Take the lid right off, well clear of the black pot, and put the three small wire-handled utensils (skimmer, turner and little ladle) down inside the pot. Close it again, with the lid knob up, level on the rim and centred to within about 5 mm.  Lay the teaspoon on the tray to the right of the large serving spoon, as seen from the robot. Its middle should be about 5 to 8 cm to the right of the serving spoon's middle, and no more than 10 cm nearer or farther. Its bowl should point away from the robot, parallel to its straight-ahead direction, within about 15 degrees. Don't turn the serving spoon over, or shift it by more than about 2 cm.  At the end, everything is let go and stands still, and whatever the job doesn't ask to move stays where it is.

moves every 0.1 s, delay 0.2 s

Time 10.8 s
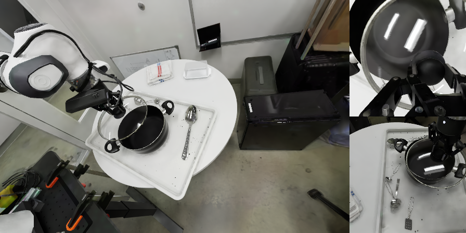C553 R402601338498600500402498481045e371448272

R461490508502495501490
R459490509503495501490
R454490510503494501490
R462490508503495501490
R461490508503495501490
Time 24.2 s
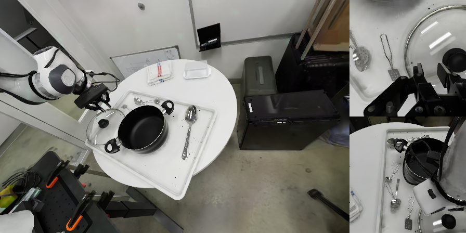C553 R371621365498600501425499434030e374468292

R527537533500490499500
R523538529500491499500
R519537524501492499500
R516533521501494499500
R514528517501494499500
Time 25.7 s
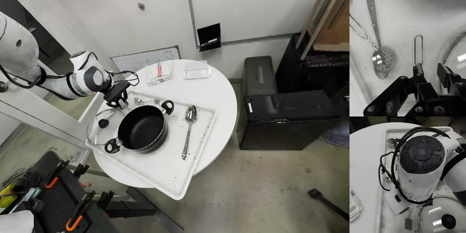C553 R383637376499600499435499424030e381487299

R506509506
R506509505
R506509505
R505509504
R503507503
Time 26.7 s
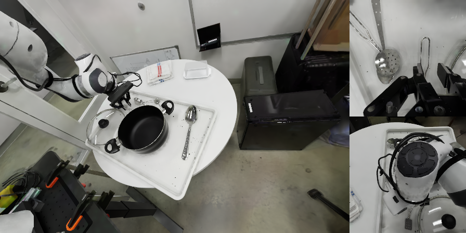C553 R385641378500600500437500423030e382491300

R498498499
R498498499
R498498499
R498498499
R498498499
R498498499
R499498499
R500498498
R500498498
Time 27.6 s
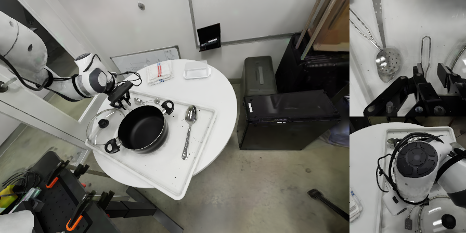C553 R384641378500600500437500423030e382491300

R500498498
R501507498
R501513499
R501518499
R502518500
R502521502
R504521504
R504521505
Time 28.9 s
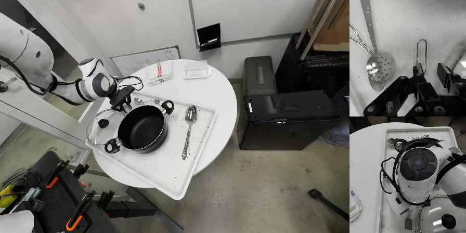C553 R383646376498600499436498423030e383494301

R505515508
R505514507
R505513507
R504512507
R504511507
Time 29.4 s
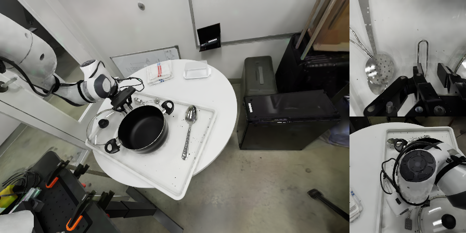C553 R384648376498600499436498423030e383496302

R504510507
R504510507
R504510506
R502508505
R501505503
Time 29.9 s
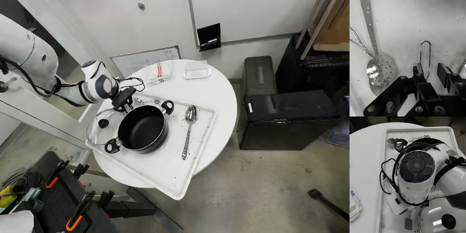C553 R384649377499600500436499423030e383497302

R500501502
hold
hold
hold
hold
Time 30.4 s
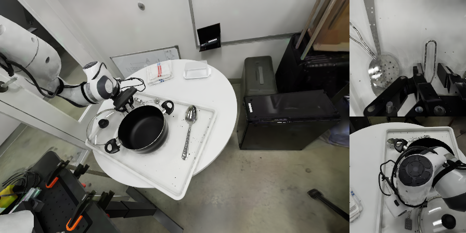C553 R385651378500600500437500422030e382499303

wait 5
R500500498
hold
hold
hold
R500500498499500500470
R500500498499500500470
R500501498499500500473
R500501498499500500483
R500501498499500500484
R500501498499500500484
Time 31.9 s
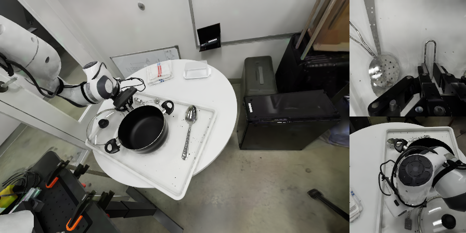C553 R385650378500600500437500422016e382499303

R500501498499500500484
R500501498
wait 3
R500487498
R500473498
R502451496500501500490
R503430496501502501490
R506415491501504501490
R504429490501503501490
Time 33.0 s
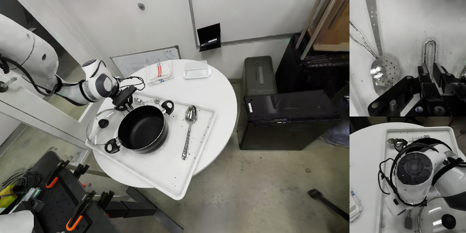C553 R386645378501600499436500423016e382494301

R504428484500504501490
R510437472500504502490
R518439462500505502490
R525452456501505502490
R528465454501504502490
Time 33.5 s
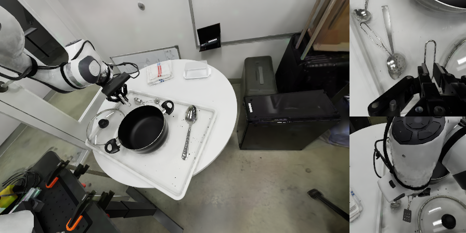C553 R392623373502600499432500426016e384477292

R526476455502502502490
R513483471503501503490
R513486475504500503490
R515486476504500502490
R520486473504501502490
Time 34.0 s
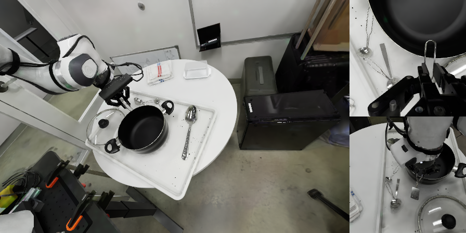C553 R403618357501600496428498430016e388467282

R517485480504500501490
R520485478505501501490
R522486476505501501490
R526486472504501500490
R521486479504500500490
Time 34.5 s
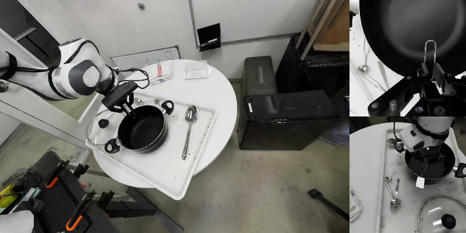C553 R410618346500600496426497433016e391465277

R522490478504500500490
R523493478505500500490
R527496474505500500490
R521495482505500500490
R516507488504499499490
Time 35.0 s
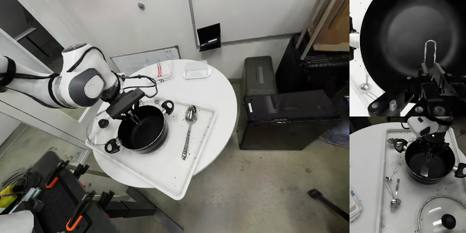C553 R419619334499600496424496435016e394464272

R511518494504499499490
R509530497504498499490
R506541502504498499490
R505547507505498499490
R505546513505498499490
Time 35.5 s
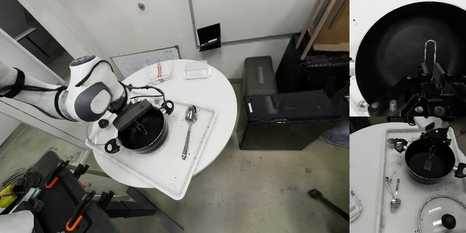C553 R423626326498600496423496436016e398467271

R506537517504499498490
R507531518504499498490
R508525519504499498490
R508520518504499498490
R508517517504499498490
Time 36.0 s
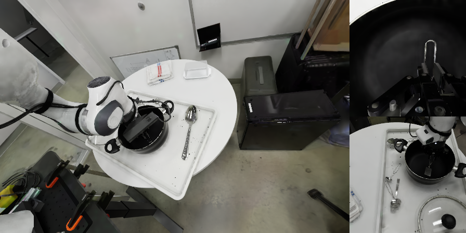C553 R422640325497600496424496435016e402478277

R507514516504500498490
R507512516505500497490
R506510515505499497490
R506509515504499498490
R506508515504499498490
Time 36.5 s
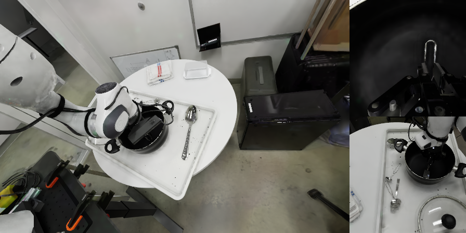C553 R423646325498600497424496435016e403483280

R506506515504500498490
R506505514504499498490
R506502514504499498490
R506500514504499498490
R506499514504499498490
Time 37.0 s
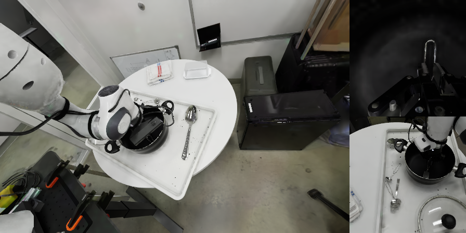C553 R422649325498600496424496435016e403486281

R506499514504499498490
R505499514504499498490
R504499511503500498490
R503500508
R501500504
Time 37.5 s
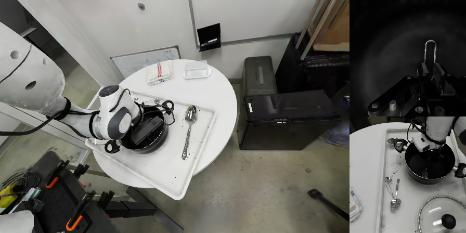C553 R424649328499600499424499435016e403486281

hold
hold
hold
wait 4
R500499499500500500514
R500499499500500500514
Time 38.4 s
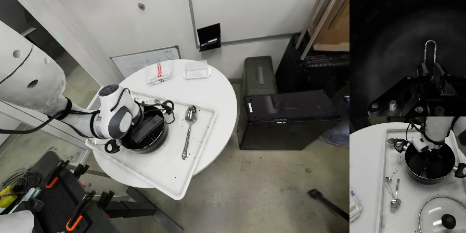C553 R424649329500600500424500435016e403487282

R500499499500500500514
R500499499500500500506
R500499499
R500499499
R499499499
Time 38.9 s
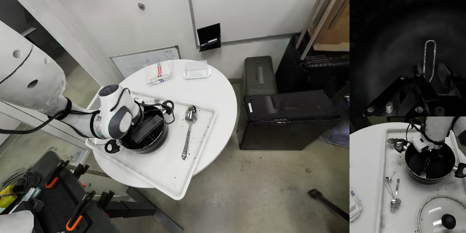C553 R424649329500600500424500435029e402484281

R499499500
R499499500
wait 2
R499485499
R499470499
R499446499
R498426498
R497413497499494501500
R496430493498494501500
R495430492497489501500
R491449504497486502500
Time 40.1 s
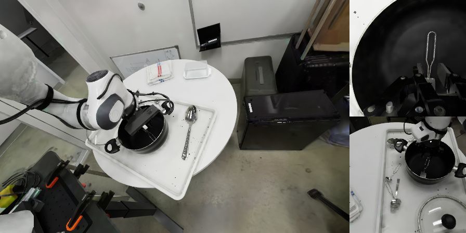C553 R426629333501600502425503434029e400474275

R487462519497484502500
R486472532498483502500
R488482528498487503500
R490489533498488503500
R493494538498488502500
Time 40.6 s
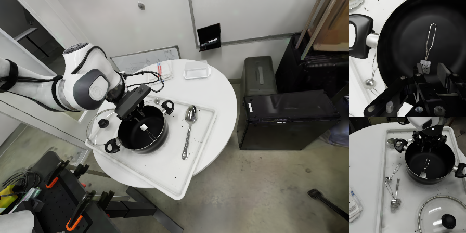C553 R423616339502600501437502422029e396464270

R492498545499487502500
R492502541499490503500
R491505544499489503500
R492505546498489504500
R492505551498488503500
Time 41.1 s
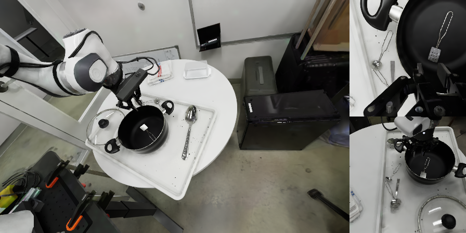C553 R421613352503600501448502415029e396466274

R493504544499490503500
R491508545499489504500
R491511546499487504500
R491513550498486504500
R492512543498489504500
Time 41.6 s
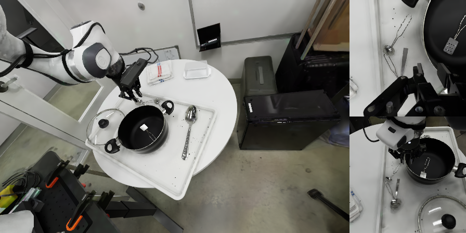C553 R419613366503600501460502409029e396473280

R492520541498488503500
R492528540499486503500
R493534541499484503500
R495531534499487503500
R497535529499488503500
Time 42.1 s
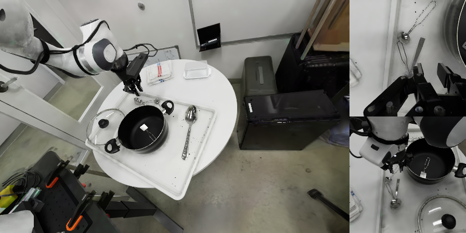C553 R417619380502600501474501404029e396483287

R499536523499488502500
R500535520499489502500
R500533517499490502500
R500528515498491501500
R501520512498493501500
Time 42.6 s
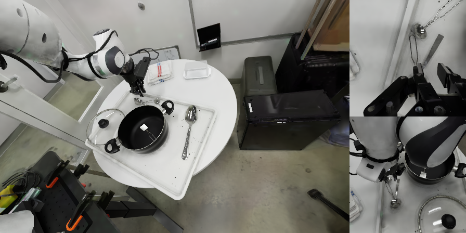C553 R415630387501600501486501401029e396496292

R501516510499494501500
R501514509499495501500
R501513507499495501500
R501514506498495501500
R501514506498495501500
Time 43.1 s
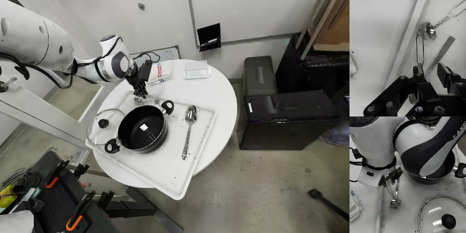C553 R415636389500600501491501400029e396503294

R500514506498495501500
R500513506499496501500
R500510504499496501500
R501507503499497501500
R501505503499497501500
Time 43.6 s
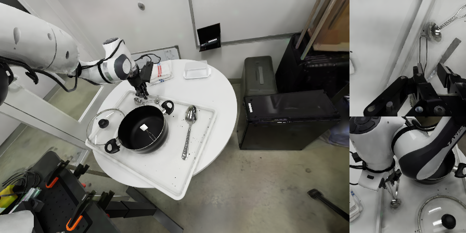C553 R415639390500600501494501400029e396506295

R501504503
R500504503
R499504502
R498503502
R498501501
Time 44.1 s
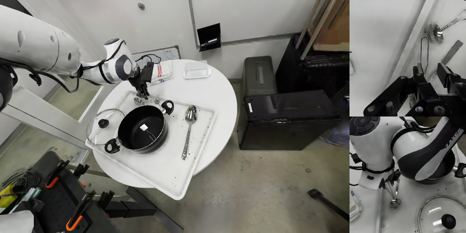C553 R416640391501600501496501400029e395508296

R498500501
R498499500
R498498500
R498498500
R498499499
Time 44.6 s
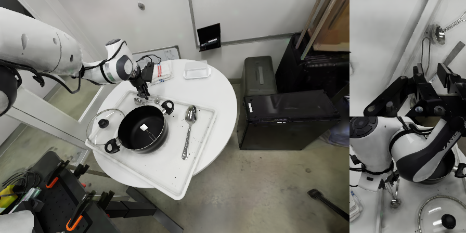C553 R416641391500600500497500400029e395509296

hold
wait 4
R501508499
R501514499500499500500
R502519499
R504517500
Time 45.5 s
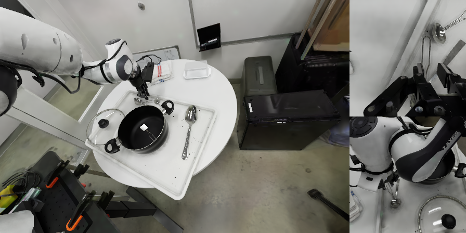C553 R415641391499600500497500400029e395510296

R505517503
R506515504
R506514505
R505511505
R505511506
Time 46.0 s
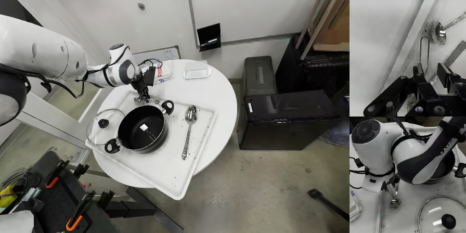C553 R415646390498600499497499400029e395513296

R504510506
R504510506
R504509506
R504508506
R504507506
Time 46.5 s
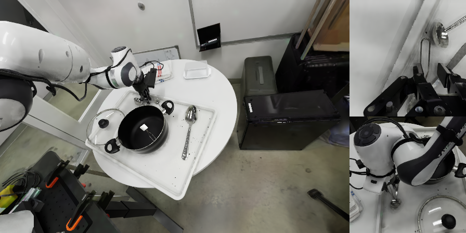C553 R415649390497600499497499400029e395516296

R504505506
R504504506
R505503505501499497500
R505503505
R505503504
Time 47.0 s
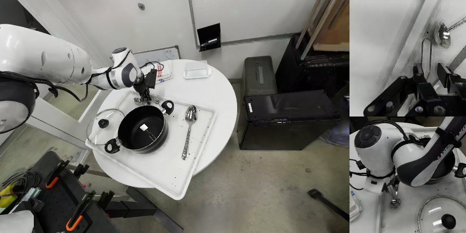C553 R415650390497600499497499400029e394517297

R503503503
R502502502
R502501501
hold
hold
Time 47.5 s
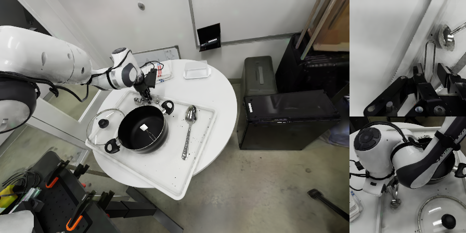C553 R416651391500600500498500400029e393518297

hold
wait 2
R500501499500500500470
R500501499500500500470
R500501498500500500473
R500501498499500500483
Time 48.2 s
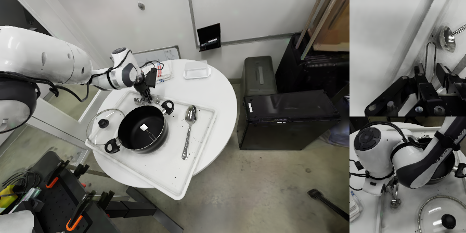C553 R416650392500600500498500400016e393518297

R500501497499500500484
R499501497499500500484
R500501497499500500484
R499501497
R499501498
R499501498
R499501498
R499487498
R499472498
R499448497
R499425498
R498408493499502501490
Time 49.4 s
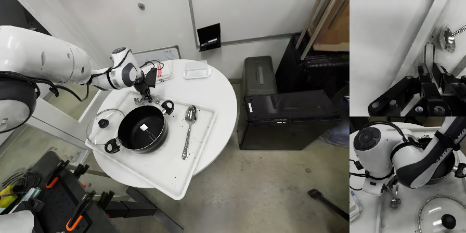C553 R417649392500600500498500400015e394515297

R497423490
R495423482
R493440468499505502490
R492450457499509502490
R493457448499511502490
